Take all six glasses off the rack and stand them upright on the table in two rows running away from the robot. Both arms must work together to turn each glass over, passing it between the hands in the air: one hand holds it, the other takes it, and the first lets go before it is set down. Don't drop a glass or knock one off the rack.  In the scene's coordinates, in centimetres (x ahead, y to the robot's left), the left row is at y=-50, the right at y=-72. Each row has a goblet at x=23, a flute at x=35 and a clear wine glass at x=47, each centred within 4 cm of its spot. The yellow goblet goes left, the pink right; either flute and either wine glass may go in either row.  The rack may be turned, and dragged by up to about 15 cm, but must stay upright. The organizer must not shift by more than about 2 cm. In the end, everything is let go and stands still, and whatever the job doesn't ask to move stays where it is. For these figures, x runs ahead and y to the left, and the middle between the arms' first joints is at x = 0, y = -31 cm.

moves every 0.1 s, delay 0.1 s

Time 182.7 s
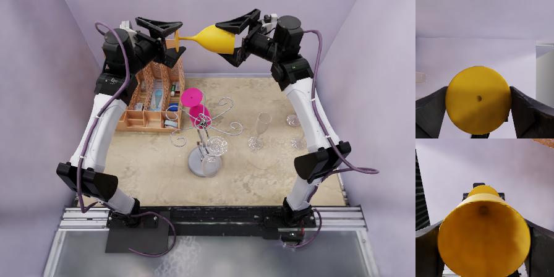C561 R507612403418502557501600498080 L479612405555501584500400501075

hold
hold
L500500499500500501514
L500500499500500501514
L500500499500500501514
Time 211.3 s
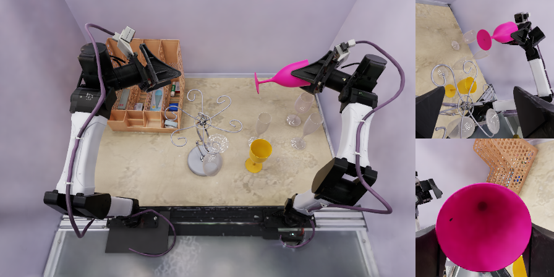C561 R572640392422511562539585535079 L476625376581516556546423455088

R518514462498499489490 L523510464516510524500
R519516462496501488490 L523509464516510524500
R522525458492504484490 L522513467516509524500
R526532455489507481490 L521514468515508525500
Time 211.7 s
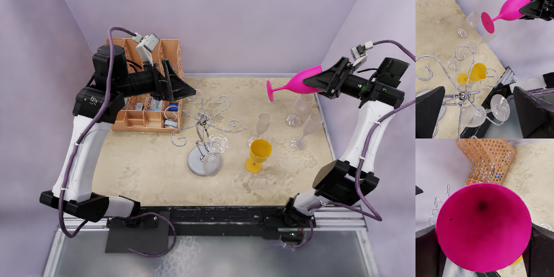C561 R581640384428520566555574538079 L487626364584526547553443437088

R528542450484510475490 L521516471515507525500
R528548446481511472490 L521518474514507525500
R525554445479512470490 L521522477514506524500
R521554443479512468490 L520522478514505524500
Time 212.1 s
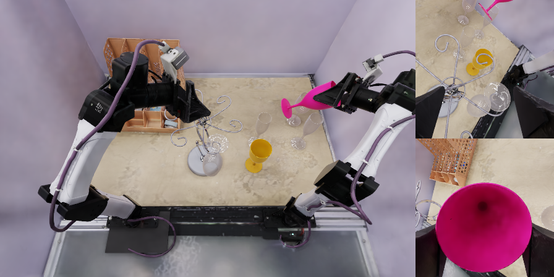C561 R594650375446543572577559523079 L497628352584536540552465422088

R519560447479513468490 L519522479514505523500
R521564453479515468490 L519519479514504522500
R526570465482515468490 L516519483513503519500
R529571475485515468490 L513520486512502518500
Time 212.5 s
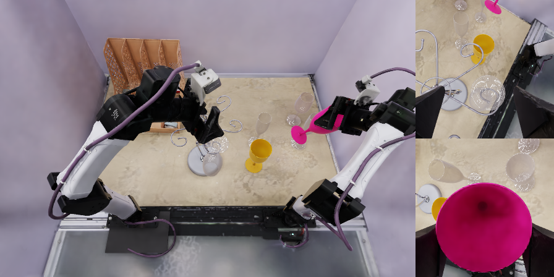C561 R600665360474568569594533503079 L507634342580548535547486413088

R525574486490511472490 L507518492509499512500
R522574494494508476490 L504515496506497508500
R517568499497506485490 L501512500504496504500
R512560502499503492490 L501511502503496502500
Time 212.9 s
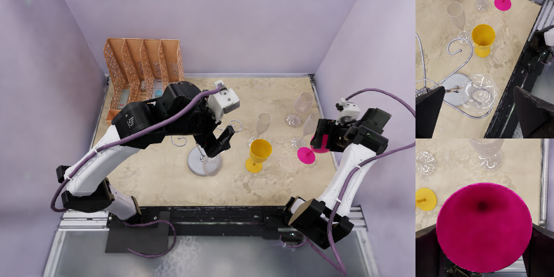C561 R605687354499578562600506494079 L511640337575556536544498410088

R508544504500502496490 L500505502502497499500
R503535504 L500498502503497497500
R500524502 L499493501503498495500
R498520500 L499492501503498495500
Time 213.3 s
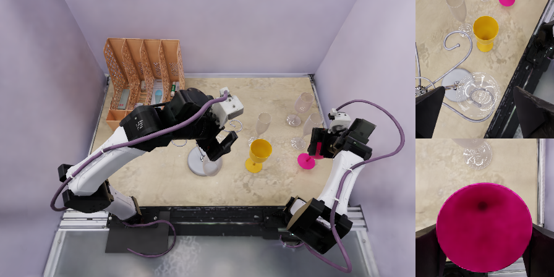C561 R608700355506578562600500491079 L512645337572559537545501411088

R495517497 L499493501502498496500
R494516496 L499493501502498496500
R493515494498500503490 L499494501502498497500
R492514494497500503490 L499494501501498497500
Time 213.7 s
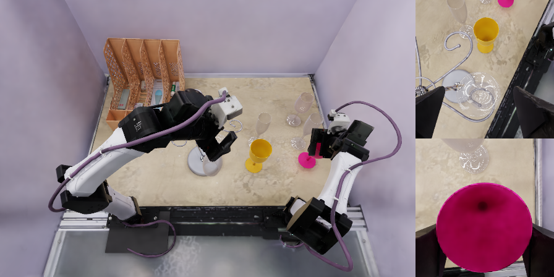C561 R609701356507577563600499491079 L512644337572558538546501411088

R492514493497500503490 L499494501501498497500
R491514493497499503490 L500495501
R491514493497500503490 L500498501
R492512493497500503490
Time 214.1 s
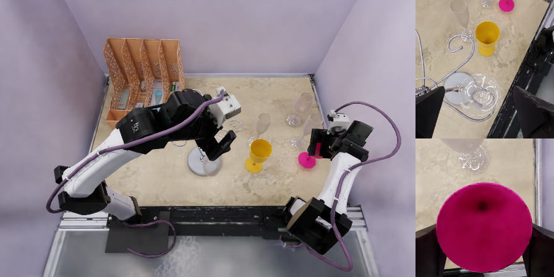C561 R609702356507577563600499491079 L511643337573555539547501411088

R494507496498500503490 L501502500
R497503498
R497502498
R497502498
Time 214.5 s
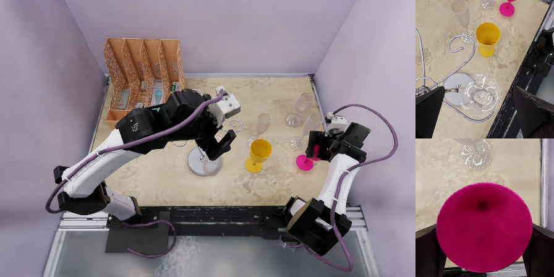C561 R608704355505578562600500491079 L511643338573555540547501412088

R498502498
R498502498
R498501499
R498501499
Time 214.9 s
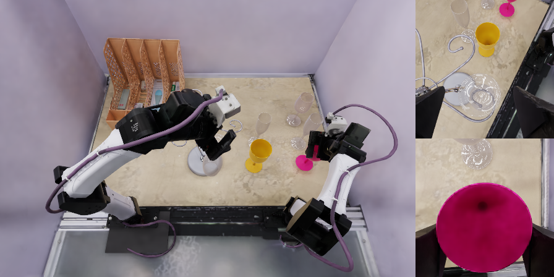C561 R608704355505578562600501491079 L511643337573555540547501412088

hold
hold
hold
hold
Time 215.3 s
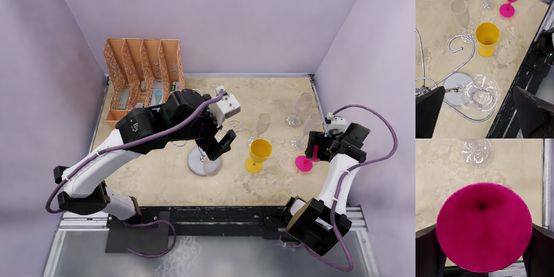C561 R607705354505579561600501491079 L511643337573555540547501412088

hold
R500503501
R500506501
R500507501
R500508502
R502506504
R503505505503499498490
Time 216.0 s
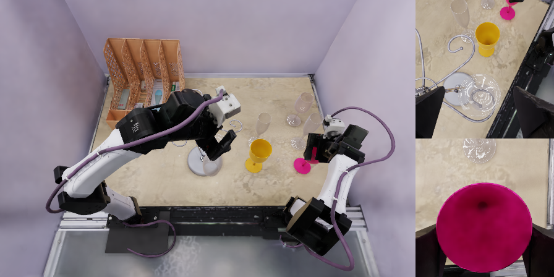C561 R606708353503580559600503491079 L512643338573555540547501412088

R503504506503499498490
R503507505502499498490
R500500500500500500490 L500500500
R500500500
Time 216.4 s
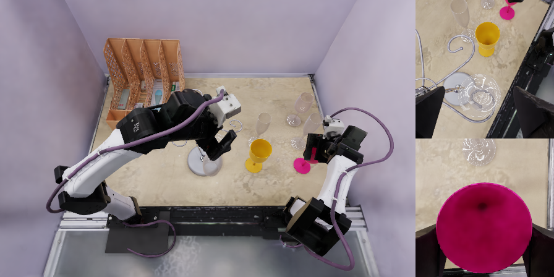C561 R607708354504579561600502491080 L512643338573555540547501412088

hold
hold
R500500499499500500514 L500508500
R500500499499500500510 L500515501
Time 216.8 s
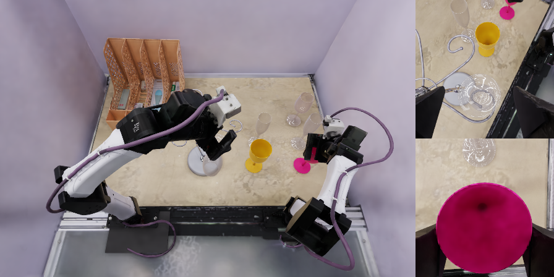C561 R607708354504579562600502491080 L512643338573555540547501412088

R500500499500500500510 L500524501
L499524502
R501489498 L500514502502500495500
R501479496 L501506502503500493500
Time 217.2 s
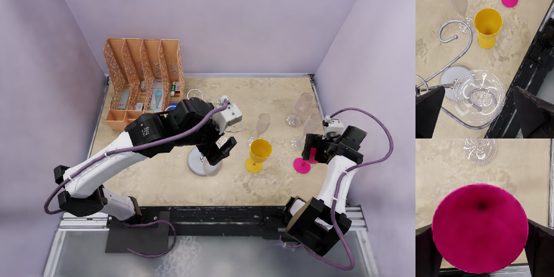C561 R606709354503579561600503491088 L511653337570561538547501412088

R501467493 L503499502503501493500
R502457494502500498500 L503497502503501494500
R502458493503499498500 L502496502503501495500
R500465492 L501497502502500496500
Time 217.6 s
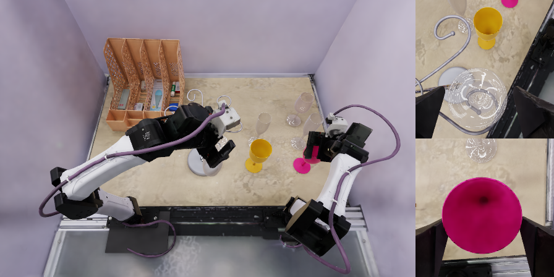C561 R606700352504580560599503490088 L512656337571559538547501412088

R499477493 L500497501502500496500
R499480494 L499496501502500496500
R500481495502498498500 L499496501502500496500
R501480496502499497500 L499495501502500496500
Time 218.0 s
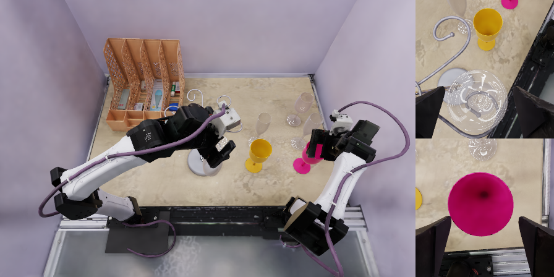C561 R606696350502580559599504490088 L512657337572558539547501412088

R502480498503499497500 L499495501502500497500
R502480498503498497500 L499496501502500497500
R502480498503498497500 L499497501
R502480498503498497500 L499497501
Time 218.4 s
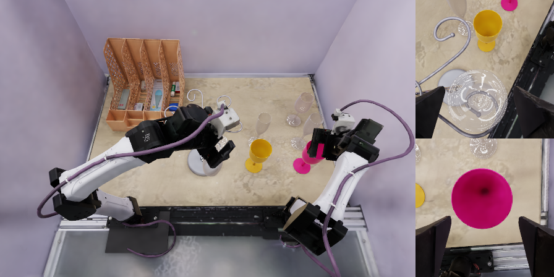C561 R605693349502581559599504490088 L512656337573557539547501412088

R502483500503498497500 L500498501
R502487500503498498500
R503490501503498498500
R503490501503499497500 L500502501
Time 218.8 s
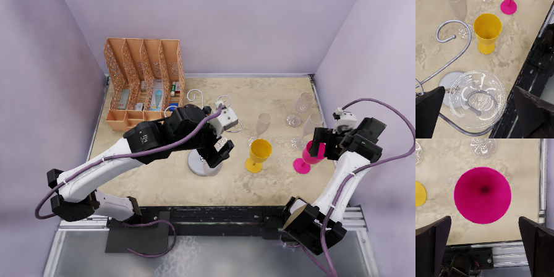C561 R605691348502581559599504490088 L512655337574555540547501412088

R503490502503498497500 L500502501
R503490503503498497500 L500502501
R503491503503499497500 L500502501
R502494502 L500502501
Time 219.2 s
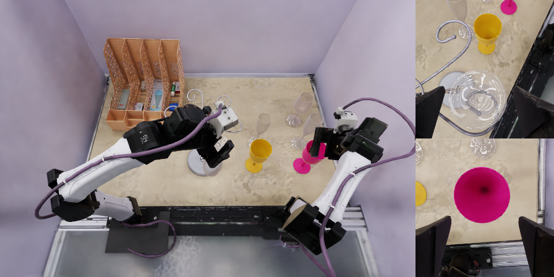C561 R606689349503580560600503491088 L512655337574555540547501412088

R501497501 L500502501
R501498500 L500502500
R501498500 L500502500
L500502500
L500502500
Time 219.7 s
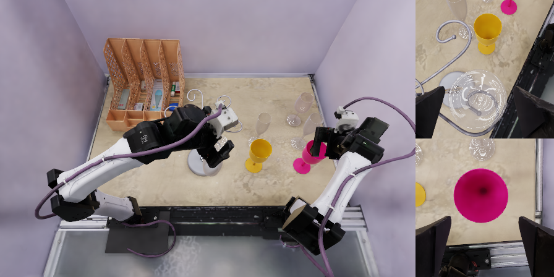C561 R606688349504579561600502491088 L512655337574555540547501412088

L500502500
hold
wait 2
L500501500499500500460
L500501500499500500460
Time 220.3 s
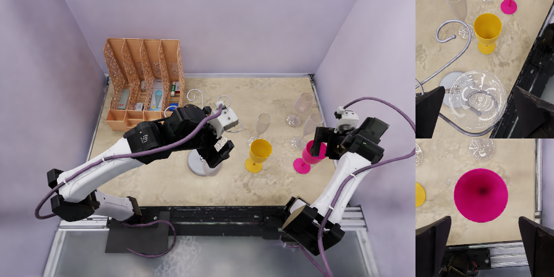C561 R606688348504579561600502491088 L512655337574555540547501412079

L500501500499500500460
L500501500499500500460
L500501500499500500460
L500501500500500500460
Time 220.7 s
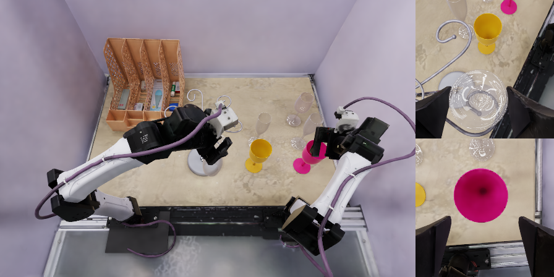C561 R606688349504579561600502491088 L512655337574555539547501412069

L500494501499500499490
L500487502499500498490
L500479501498499496490
L500472499497499495490
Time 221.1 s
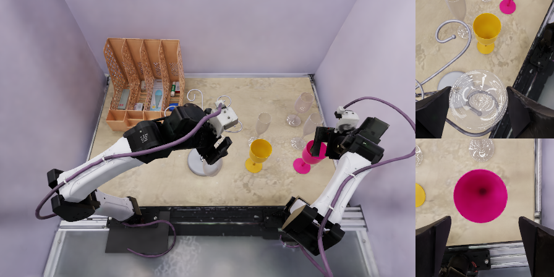C561 R606688349504579561600502491088 L512655338574556538546499411069

L499467496496499493490
L497465494496499491490
L495470491495499491490
L495477490495499492490
